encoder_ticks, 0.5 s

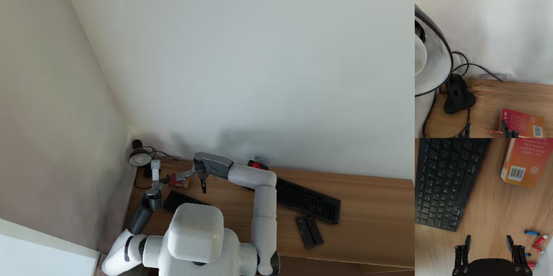R joints 91 6 -111 -77 33 59 60, 398 16 103, -3 -10 -99, 99 12 -4, 65. L joints 11 32 9 -131 -71 51 59, 410 261 137, 70 10 -71, 14 -99 0, 58. Camera -89 -8 1362, 54 2 -84, 9 -100 3
3088,2119,783,1172,2429,2718,2727,65,2174,2407,2149,559,1244,2631,2724,58

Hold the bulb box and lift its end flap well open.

3078,2119,809,1198,2501,2699,2668,66,2174,2407,2149,559,1244,2631,2724,58
